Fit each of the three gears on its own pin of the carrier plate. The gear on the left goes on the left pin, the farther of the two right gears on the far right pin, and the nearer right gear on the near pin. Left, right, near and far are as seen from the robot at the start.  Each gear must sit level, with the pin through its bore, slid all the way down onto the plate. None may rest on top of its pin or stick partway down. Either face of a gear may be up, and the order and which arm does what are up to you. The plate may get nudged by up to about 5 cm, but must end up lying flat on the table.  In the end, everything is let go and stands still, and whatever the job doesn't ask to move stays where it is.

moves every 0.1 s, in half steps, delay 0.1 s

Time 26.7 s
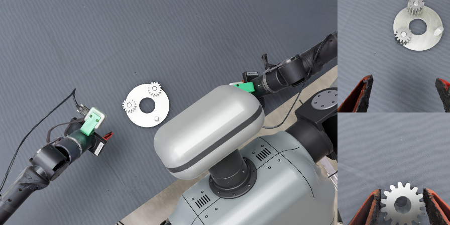C581 R551811312449585486480504598042 L453789289533583546581500441069

R390400486505464511490
R420432492505476511490
R455462498505488511490
R487484501504498505490
R496490499
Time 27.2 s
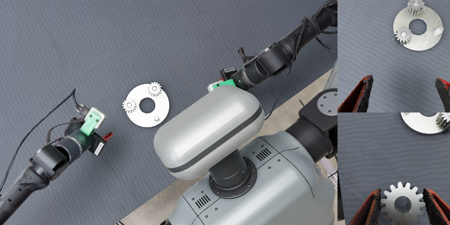C581 R536797310449583478463502593042 L453789289533583546581500441069

R498492499
R498492499
R497494500
R497496500
hold
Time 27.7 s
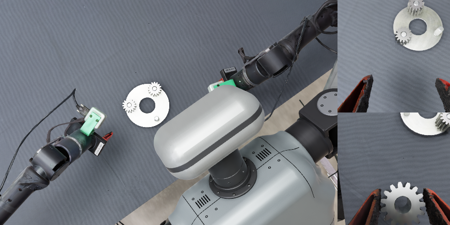C581 R536796310448583478463501593042 L453789289533583546581500441069

hold
hold
R492504501
R466516503500496500490
R428532501500494500490
R394542491500492500490
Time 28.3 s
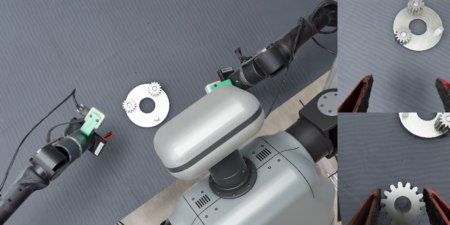C581 R532798310449583479462501593042 L453789289533583546581500441069

R367542469497488500490
R353536452496486502490
R351528436498486503490
R364518428498486503490
R392510431496488502490
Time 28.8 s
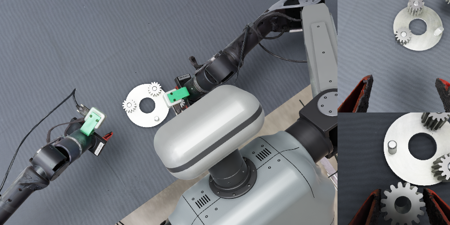C581 R503809306451584476457500590042 L453789289533583546581500441069

R428502449499492502490
R466500471
R489498487
R497502498
R498502503
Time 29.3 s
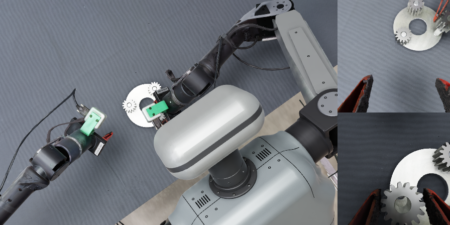C581 R491809297451583473452500588042 L453789289533583546581500441069

R499502504
R499502504
hold
R497504500
R495504497
R495506494
R495506489
R497506490
R499504492
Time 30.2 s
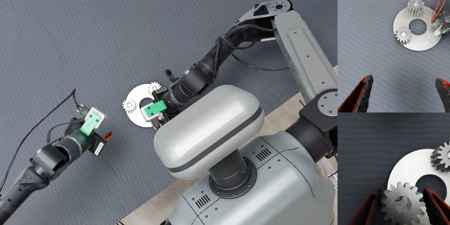C581 R490810298451583474453500588042 L453789289533583546581500441069

R499506494
R499508494
R499508494
R500508493
R500508493
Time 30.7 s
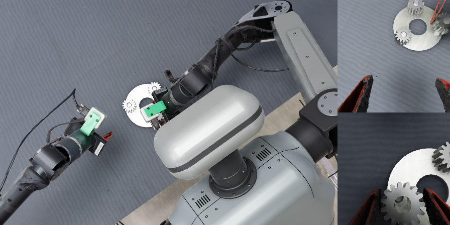C581 R490811297451583474453500588042 L453789289533583546581500441069

R500508493
R499508492
R499506492
R499506494
R499506494
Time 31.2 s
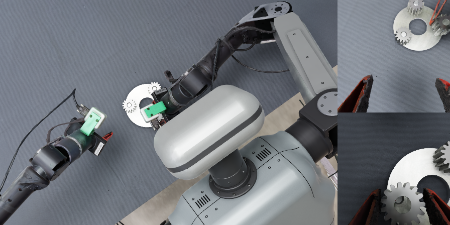C581 R490812297451583474453500588042 L453789289533583546581500441069

R501506496
R501506496
R501506496
R502506494
R502506497
R502506497
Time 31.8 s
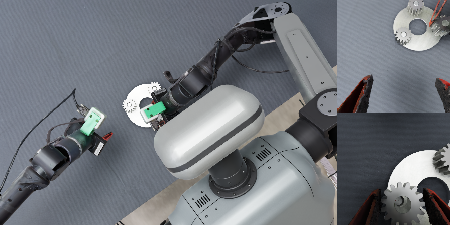C581 R489812297450583474453500588042 L453789289533583546581500441069

R504506498
R504506498
R504504498
R504504498
R502504497
R503494500
R504486501
R506488502
R505492503
R502492501
R500492503
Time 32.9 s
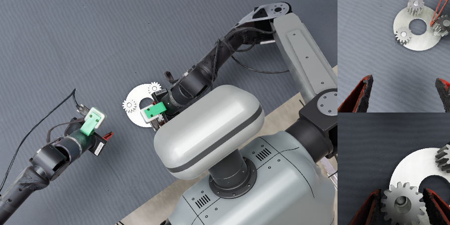C581 R490812297451583473453501588042 L453789289533583546581500441069

R502494501
R500496503
R500498503
R500498503
R500498503
R499498504
R499498504
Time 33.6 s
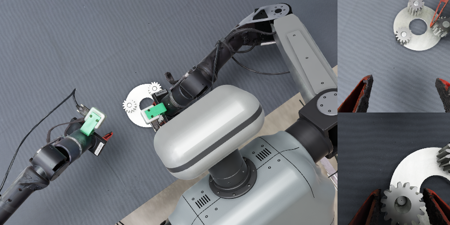C581 R490813297451583473453500588042 L453789289533583546581500441069

R499494504
R498492503
R499492504
R499492504
R499492502
R500494500
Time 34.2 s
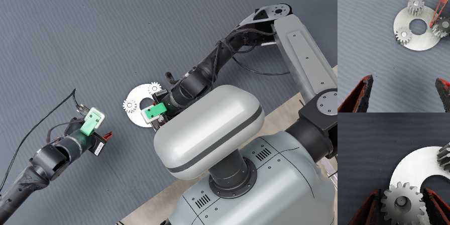C581 R490814297451583473453501588042 L453789289533583546581500441069

R499494502
R499496502
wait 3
R497504500
R497510500
R498518499
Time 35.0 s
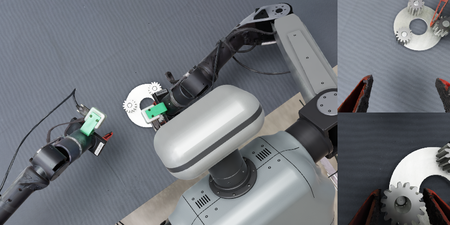C581 R490813297451583473452500588042 L453789289533583546581500441069

R500524497
R500526500
R498522499
R500516497
R501512498
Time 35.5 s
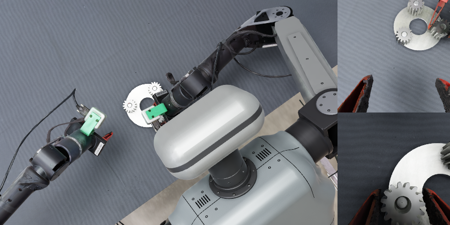C581 R490817297451583473452500588042 L453789289533583546581500441069

R500510500498500499516
R500508500498500499516
R500506500498500499514
R502508501
R500508503
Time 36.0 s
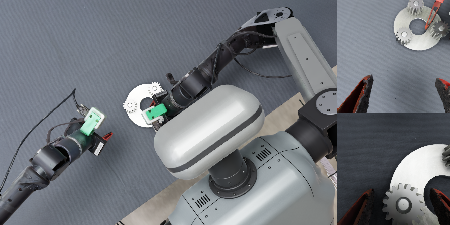C581 R490817296451583472452501588057 L453789289533583546581500441069

R500506500
hold
R501468498500500500512
R501432498500500500512
R520404514502498504507
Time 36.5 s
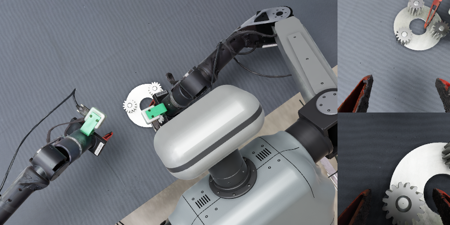C581 R491815296452583472453503588065 L453789289533583546581500441069

R540396533
R562402551
R569408559504502501500
R567420557504504501500
R562430554504504501500
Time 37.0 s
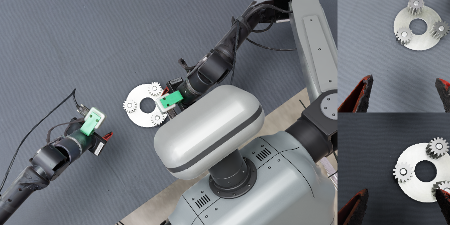C581 R503793301452583470451503587069 L453789289533583546581500441069

R536460535
R512482521
R502494504
hold
hold
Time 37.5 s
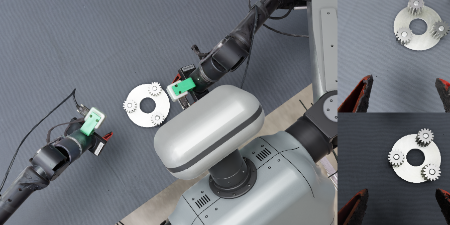C581 R509786307451583473453501588069 L453789289533583546581500441069

hold
hold
hold
hold
hold
hold
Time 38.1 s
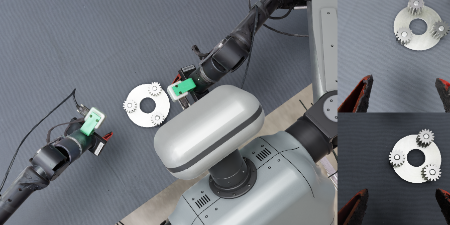C581 R509786307451583473452501588069 L453789289533583546581500441069

hold
hold
hold
hold
hold
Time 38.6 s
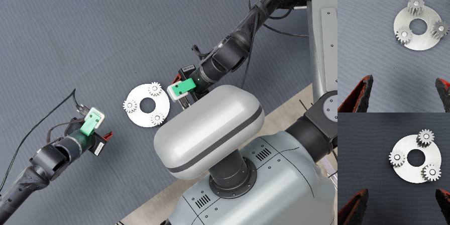C581 R509786307451583473452501588069 L453789289533583546581500441069

hold
hold
hold
hold
hold
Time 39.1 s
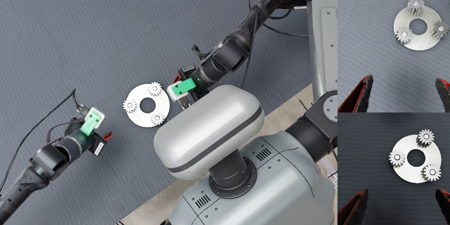C581 R509786307451583473452501588069 L453789289533583546581500441069

done
